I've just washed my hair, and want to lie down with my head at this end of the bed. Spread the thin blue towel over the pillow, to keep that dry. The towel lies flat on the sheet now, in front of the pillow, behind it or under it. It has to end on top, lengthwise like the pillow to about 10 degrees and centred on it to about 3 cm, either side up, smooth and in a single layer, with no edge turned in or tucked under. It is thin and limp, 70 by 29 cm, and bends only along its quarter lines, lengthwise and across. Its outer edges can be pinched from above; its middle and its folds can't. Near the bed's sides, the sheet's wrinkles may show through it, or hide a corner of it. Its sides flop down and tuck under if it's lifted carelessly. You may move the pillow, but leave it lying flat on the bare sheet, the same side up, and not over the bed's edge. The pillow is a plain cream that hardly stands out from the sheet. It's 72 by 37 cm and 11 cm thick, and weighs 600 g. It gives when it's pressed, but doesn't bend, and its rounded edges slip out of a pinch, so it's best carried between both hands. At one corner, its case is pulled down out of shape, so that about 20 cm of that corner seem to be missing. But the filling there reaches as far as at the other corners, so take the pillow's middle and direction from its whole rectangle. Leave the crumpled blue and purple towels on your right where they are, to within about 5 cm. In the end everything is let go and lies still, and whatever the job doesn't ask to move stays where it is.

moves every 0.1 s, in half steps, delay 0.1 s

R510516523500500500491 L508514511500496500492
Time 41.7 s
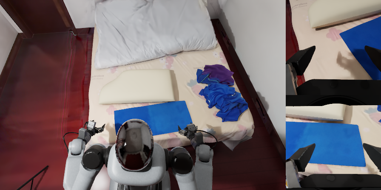C562 R581793344482556581598500522099e574749196 L416799350524559577595501470098e408750204

R517532548498502500491 L514526524498490500492
R523540561498502500493 L520532527498488498494
R514526540e552514535 L515518518500494500500e486510514
R516528538498502500491e556506534 L515522518500492500491e480506515
R517538546496502499491 L516530524498490500491
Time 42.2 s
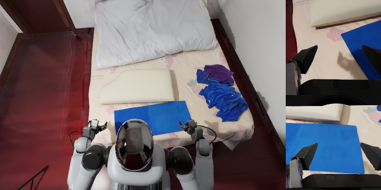C562 R585798354483557581598500521090e582755203 L419804355519559578597501476091e409755207

R521542559498502500493 L524534527498490498493
R514528540 L513520518500494500500
R516528538498502500491e546504539 L515522516498494498491e489516520
R520536550496502499491e556502550 L514530524498490500491e488524528
R523542559496500499493 L523534529498490500494
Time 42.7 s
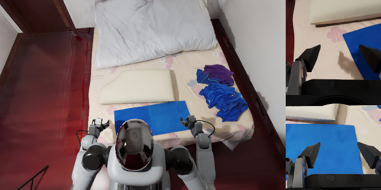C562 R589807366484558580598500519078e594760215 L422811361511560579599501485078e408761213

R514530538 L515524518498492498500
R516530538498502500491 L515522518500492498491
R520536550498502500491e540504553 L514530524500490500491e496524529
R525540561498502498494e548500564 L520536527498488498493e494530537
R518530538 L513524518498494500500
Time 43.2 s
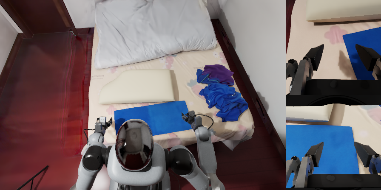C562 R594815379485560579598500518066e602763228 L426818367504561579600501494067e410769219

R514530536498502500491 L517522518498494500491
R518536550498502500491 L515530522498490500491
R525540561498502500493e528506567 L522534527498488498494e510532537
R518528540e529492546 L511524517498492500500e486514530
R520530537498502498491 L513524518500494500491
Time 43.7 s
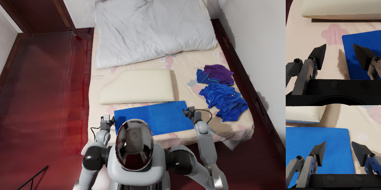C562 R598823390486561578598500517057e608765241 L430824372497562578600501503058e412777227

R517536548498502500491 L514530524498490500491
R523538557498504500493 L520534527498490500493e512530541
R516530538e513502547 L515522518498494500500e489514534
R511524531498500500491e516494540 L510522515498496500491
R515524530498500498491 L508518515500494500491
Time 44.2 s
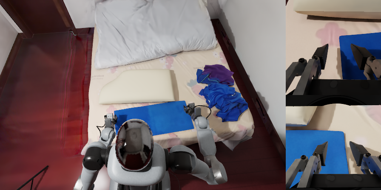C562 R602830400487562578599501515049e610767252 L434830377492563577600501509049e413781234

R513520530498502498493 L510518513500494500494e494510525
R510518523 L508516511498496500500e480504527
R507514517 L505512509498498500500
R506512515e509492519 L505508507500496500500
R504510514e513490518 L505508505e484500517
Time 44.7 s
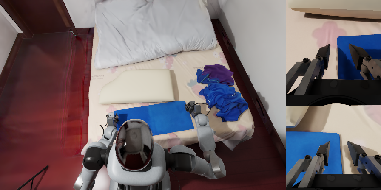C562 R605834407489563577599500515040e611768259 L435834380488563576599501514041e412784240

R508508511 L505508505e475498520
R505508509 L501506506
R504506512 L503506504500498500500
R502508510 L503506504
R501504506 L503504504e484500515
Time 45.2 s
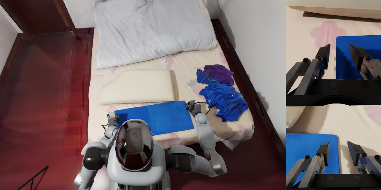C562 R606836410489563577599499515040e612767263 L436835381487563576599501515041e410784243

Re507494505 Le482498513
Re507494505
hold
hold
hold
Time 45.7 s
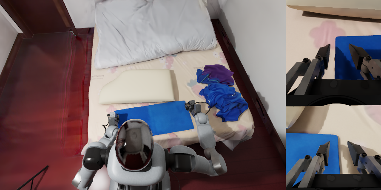C562 R606837410488563577599500515040e612766263 L436835382487563576599501516041e408784244

R501504504 L498504502
R499508504 L497508507
R497510505 L497510507
R494510503 L495510507e475496520
R495510505 L495510507e469494523
R497510505498502500500 L495508507
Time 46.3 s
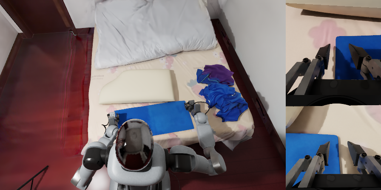C562 R606838411489563577599500515040e612767265 L436837383487563576599501516041e407784246

R497510505e505496509 L499510504
R496512503e507494507 L497512505
R498512500 L499510504e480494515
R500512500 L498512502e478494515
R500512502 L498512502
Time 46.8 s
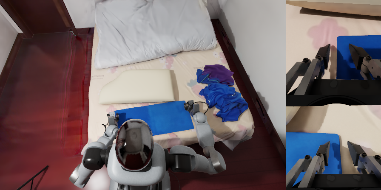C562 R605840412489564576599500514040e612767266 L435839384487563576599501516041e403783249

R498514500 L500514498
R498514498 L500512500
R498514498 L500514500
R500500500 L500500500
R500500500 L500500500500500500500
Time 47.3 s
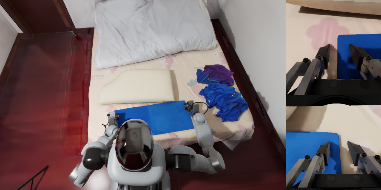C562 R605842412490563577599500514040e611768267 L435841385487563577599501516041e402783250

hold
hold
hold
hold
R498504498502500500460 L500504498500500500460
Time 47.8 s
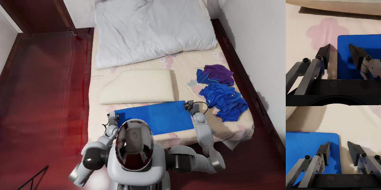C562 R605842413490563577599500514040e611768267 L435841385487562577599501516041e402783250

R498506498502500500460 L500506498500500500460
R500508498500500500472 L500508498498500500472
R504504497500500500492 L498506498498500500492
R506504497500502500492 L498504498500500500492
R506502499500502498492 L498502498500500500492
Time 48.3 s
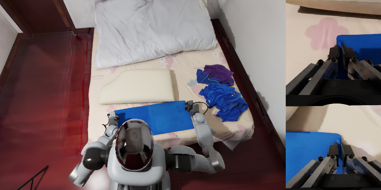C562 R604842413489562577599500514009e611768267 L435841386487562577599501516009e402783250

R506502499 L498502498
R504502499
R504502499
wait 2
R503486477500504500492 L500488498498504500492
R504472457500506500492 L500474498498508500492
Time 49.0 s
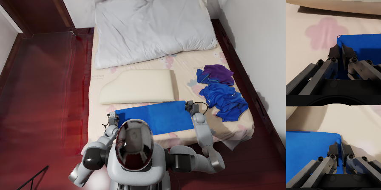C562 R605843412490563577599500513009e611768266 L435841385488563577599501515009e401782250

R499454456500506500492 L496454503500508500492
R495436466502506500492 L493440507500506500492
R485420478504506501492 L484424515502504500492e454474517
R476414486 L478416515504504499492e442466521
R463406496504502499492e522470483 L465404524504504501492
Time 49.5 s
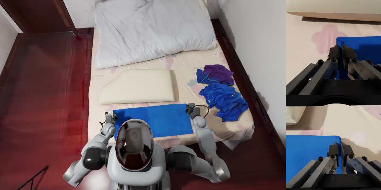C562 R604832401495564576600500507009e614764255 L433831385493566575600501509009e393777252

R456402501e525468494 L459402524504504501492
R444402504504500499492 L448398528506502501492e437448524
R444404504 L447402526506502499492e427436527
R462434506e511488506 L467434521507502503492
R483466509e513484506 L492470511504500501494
